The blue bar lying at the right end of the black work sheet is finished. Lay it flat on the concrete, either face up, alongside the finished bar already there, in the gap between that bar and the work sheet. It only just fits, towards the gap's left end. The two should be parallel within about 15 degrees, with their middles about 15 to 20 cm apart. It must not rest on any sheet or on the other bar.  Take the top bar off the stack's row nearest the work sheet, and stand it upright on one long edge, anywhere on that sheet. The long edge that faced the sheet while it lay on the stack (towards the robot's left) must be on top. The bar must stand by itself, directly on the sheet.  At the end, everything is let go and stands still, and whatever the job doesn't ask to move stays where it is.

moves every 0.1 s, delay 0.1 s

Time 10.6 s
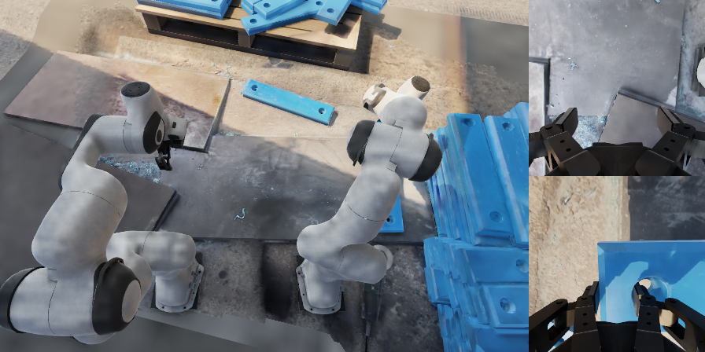C563 R629756450498598522504522402034e578643345 L420713378499600499497499400085e418630260

R410476502502479499490
R411473507503479499490
R411472510503479499490
R412471511504480498490
R413472511504480498490
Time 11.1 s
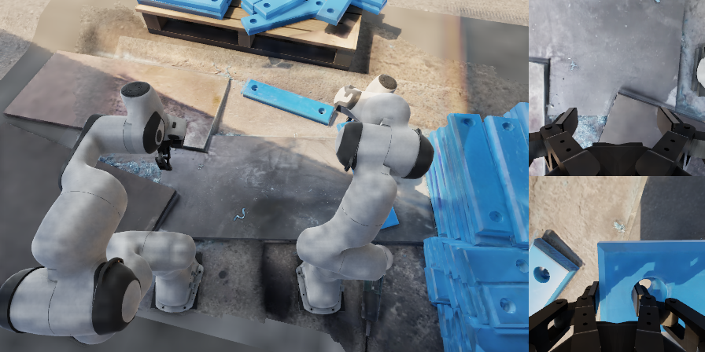C563 R596757452491598519529521407034e570639342 L420713378499600499497499400085e418630260

R414473511504481498490
R414473512503481498490
R415474512503482498490
R415474513503482498490
R415474515503483498490
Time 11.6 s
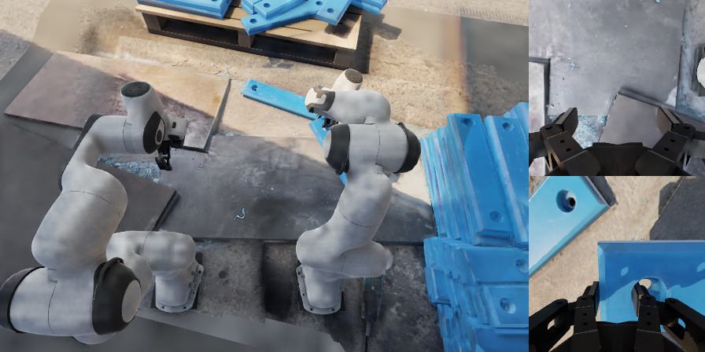C563 R564757455486597518550522416034e563638343 L420713378499600499497499400085e418630260

R415475518503484498490
R414476521503485499490
R414478524502486499490
R414482525501488498490
R413485526500489498490
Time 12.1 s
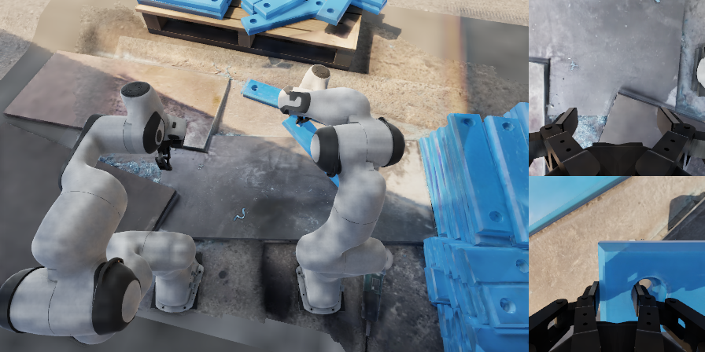C563 R532755458483597516567524429034e555640346 L420713378499600499497499400085e418630260

R414492527499490497490
R415498528498491496490
R427509528497493493490
R438518528496495491490
R458526527495498490490
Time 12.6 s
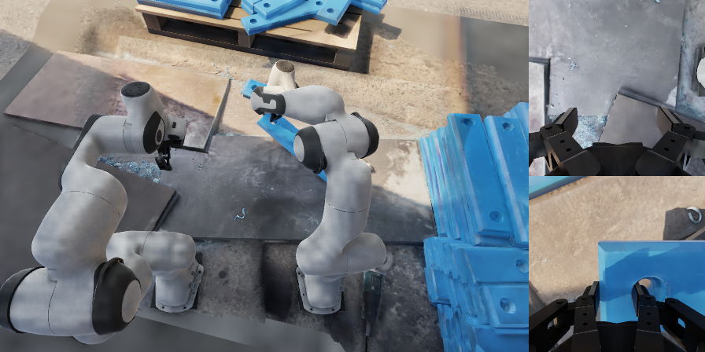C563 R503760463484598510577519439034e546649354 L420713378499600499497499400085e418630260

R474530526494500489490
R486525525496501490490
R490518524498502492490
R491506521500502494490
R491498519501501496490
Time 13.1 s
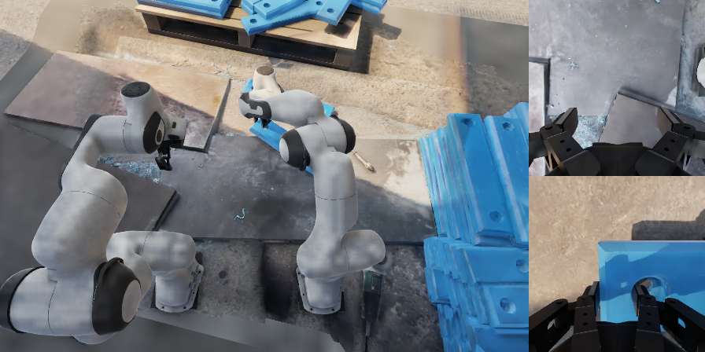C563 R496777466494600501579506440034e538664364 L420713378499600499497499400085e418630260

R491492517502501497490
R490490516502500498490
R490490515503500498490
R490491513503500498490
R490492512503500498490
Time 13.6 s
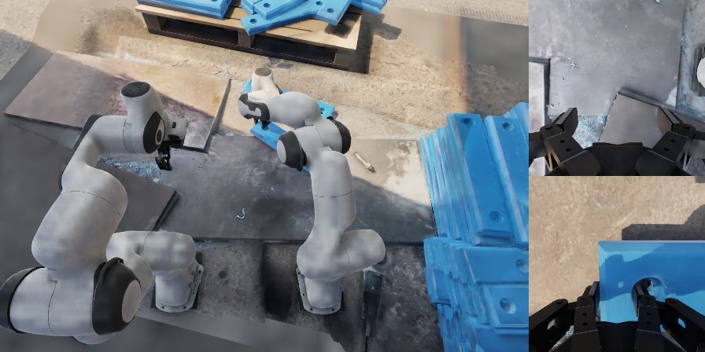C563 R496781467496600499579503439034e537669366 L420713378499600499497499400085e418630260

R490493512503500498490
R491495511502500498490
R491496511502500498490
R492499511502500498490
R492504510502500497490
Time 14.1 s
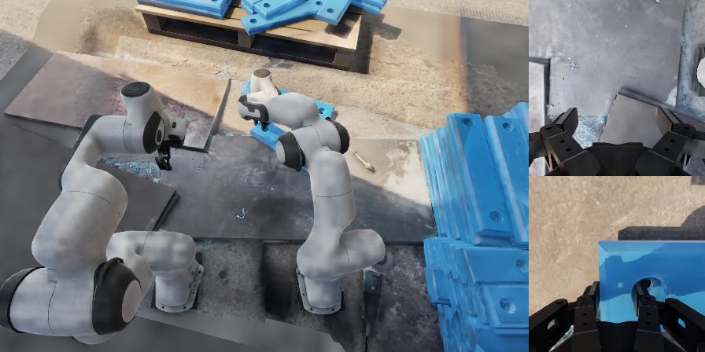C563 R496782467497600499579502439034e536670366 L420713378499600499497499400085e418630260

R492504510502500497490
R492504510502500497490
R492504510502500497490
R492504510502500497490
R492504510502500497490
R492504510502500497490
R492504510502500497490
R492504510502500497490
R496502506501500499523
R500501502500500500523
R500489502500500500523
R500477502500500500517
R503461499500500500509
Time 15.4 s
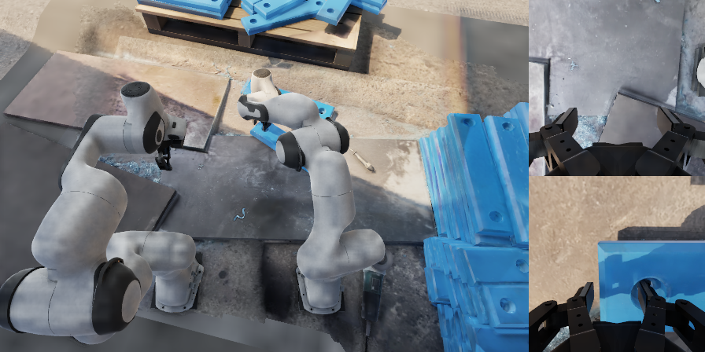C563 R496782467497600499579502439053e536670366 L420713378499600499497499400085e418630260

R507446494
R520447481
R532453469
R550470452497500499500
R562483440497500498500
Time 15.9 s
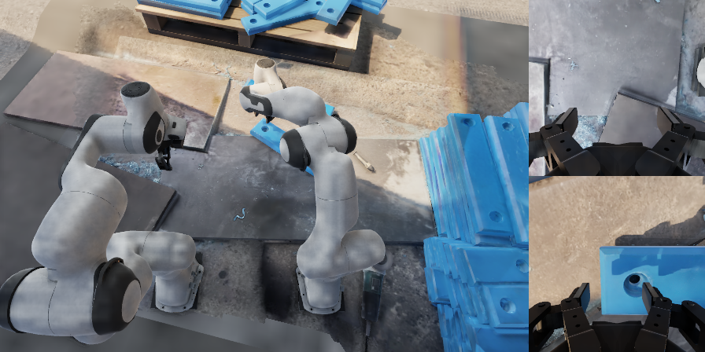C563 R501768467497600501579503439057e540661362 L420713378499600499497499400085e418630260

R570491433
R573493429
R574492427
R574491427
R574490427
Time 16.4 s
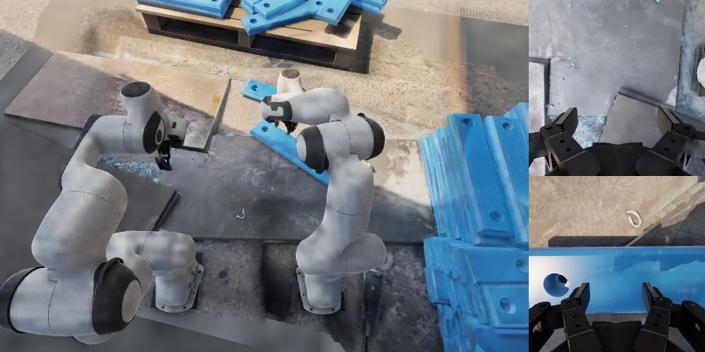C563 R526768449498600499579501438057e549644350 L420713378499600499497499400085e418630260

R573489428501500499500
R572490429
R571490431
R569491433
R567493435
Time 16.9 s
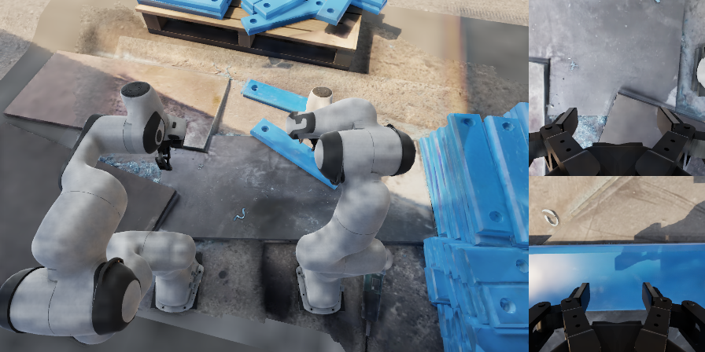C563 R553767426499600498578500438057e557633335 L420713378499600499497499400085e418630260

R563497439502499499500
R560500442
R553503447
R548505451
R537505460
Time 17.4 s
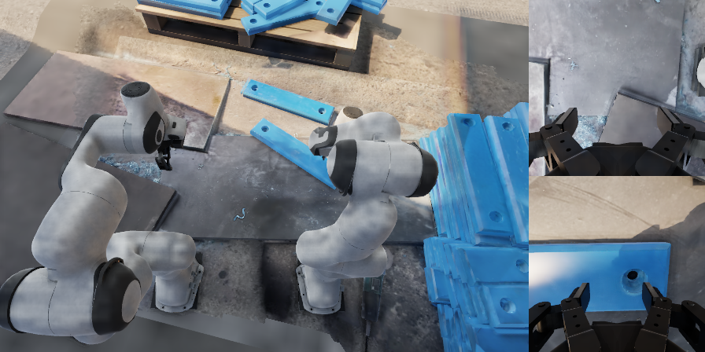C563 R578769406500600499578500438057e562627323 L420713378499600499497499400085e418630260

R529504468
R515500480
R505497488
R499495494
R497494496
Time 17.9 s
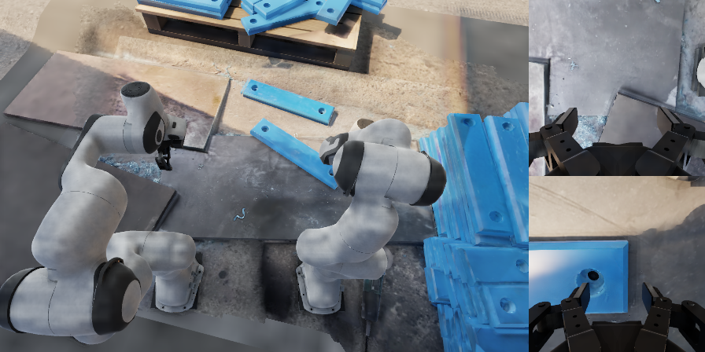C563 R587772397500600499579500438057e564626320 L420713378499600499497499400085e418630260

R497495496
R497495496
R497496496
R498497497
R498498498
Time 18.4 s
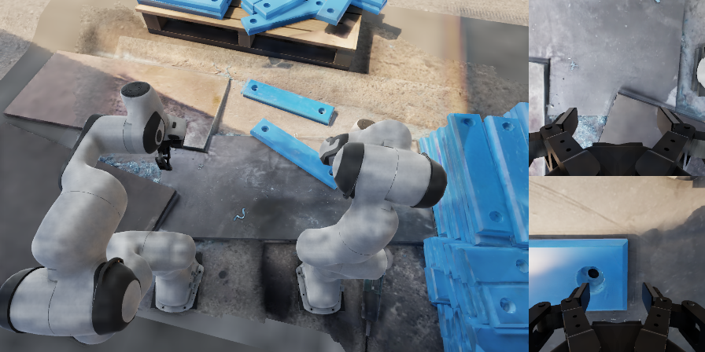C563 R587771397500600500579500438057e564626319 L420713378499600499497499400085e418630260

hold
hold
hold
hold
hold
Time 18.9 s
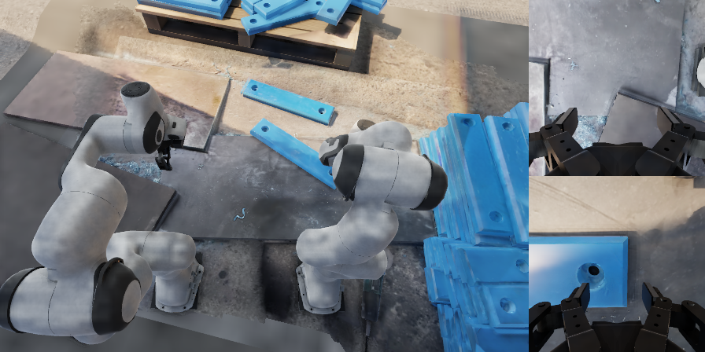C563 R586770396500600500579500439057e564626318 L420713378499600499497499400085e418630260

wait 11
R501512502
R501522502
R502529502
R502532502
R501524502
R501514503
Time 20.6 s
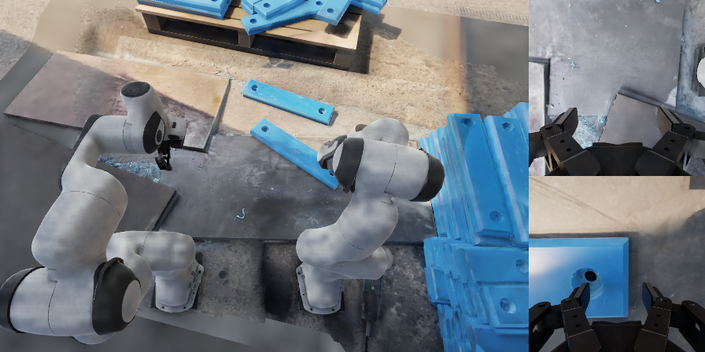C563 R587777396500600500578500438057e565628324 L420713378499600499497499400085e418630260

R501505504
R501500505
R500498505
R500499503
R500504501
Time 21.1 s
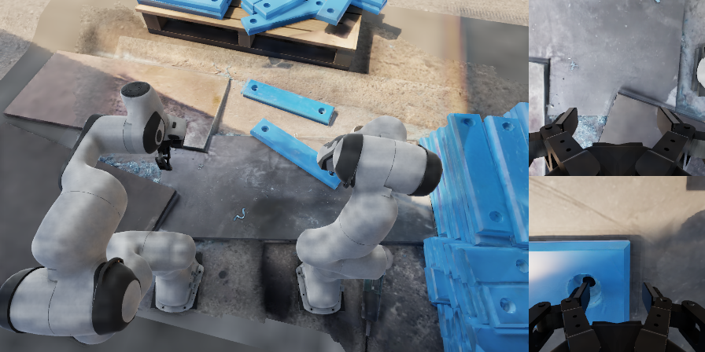C563 R587780397500600500579500438057e566629327 L420713378499600499497499400085e418630260

R499509499
R499513499
R499515500
R499512500
R499508501
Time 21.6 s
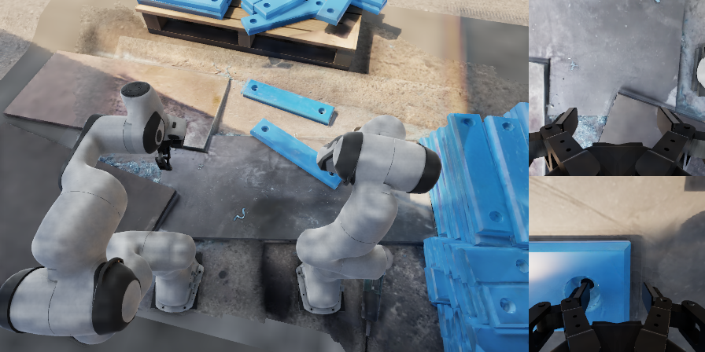C563 R587782396500600500579500439057e566630329 L420713378499600499497499400085e418630260

R499505501500500500460
R499502502500500500460
R499501502500500500460
R499501501500500500460
R500501499500500500463
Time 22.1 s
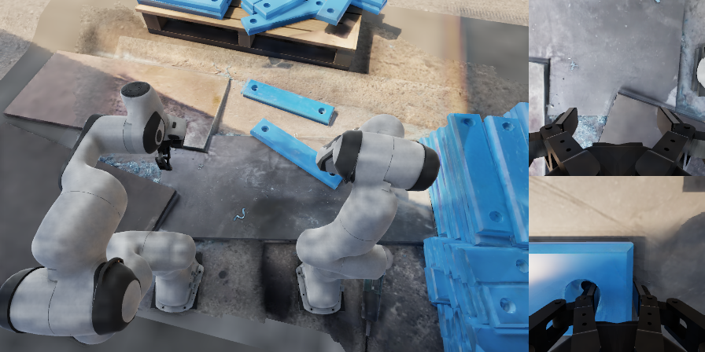C563 R587783397500600500579500439035e566631331 L420713378499600499497499400085e418630260

R500501499500501500466
R500501499500501500466
R500501499500501500466
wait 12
R499491499499501499490
R499482500498501497490
R496469503497501496490
R493455506496501494490
